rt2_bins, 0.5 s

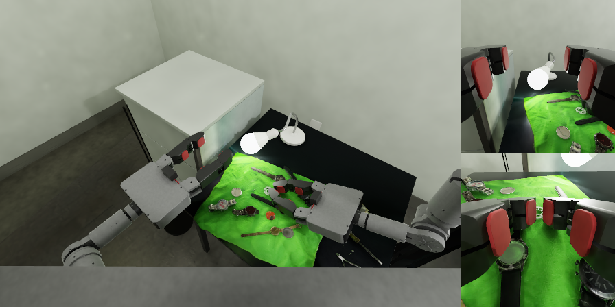R 570 -157 22, 56 72 -40, 79 -62 -1, 16. L 614 61 221, 74 -68 2, -68 -74 -1, 106. Base. Camera 136 0 760, 64 1 -77, 1 -100 -1

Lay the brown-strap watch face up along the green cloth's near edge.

0 135 139 134 131 126 128 220 128 128 128 128 128 128 1 128 128 128
